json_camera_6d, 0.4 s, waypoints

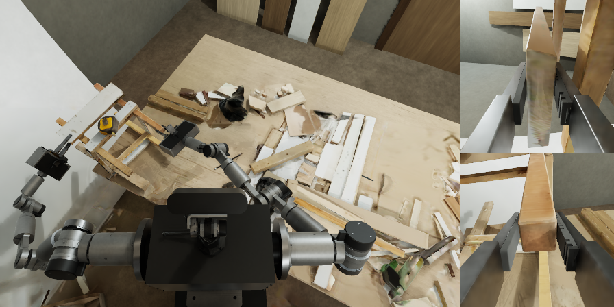R -310 -107 1243, -74 -32 59, 61 -69 40, 25. L -681 -65 1197, 45 -82 36, 8 43 90, 18. Camera 1314, 1 -49 -87
{"right": {"position": [-0.310, -0.107, 1.243], "rotation": [-0.283, -0.653, -0.703, 0.608, -0.689, 0.395], "gripper": 0.025}, "left": {"position": [-0.681, -0.065, 1.197], "rotation": [0.892, 0.373, -0.257, 0.078, 0.432, 0.899], "gripper": 0.018}}

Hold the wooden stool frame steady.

{"right": {"position": [-0.310, -0.107, 1.243], "rotation": [-0.282, -0.652, -0.704, 0.607, -0.689, 0.395], "gripper": 0.000}, "left": {"position": [-0.675, -0.049, 1.215], "rotation": [0.893, 0.375, -0.250, 0.071, 0.429, 0.900], "gripper": 0.000}}
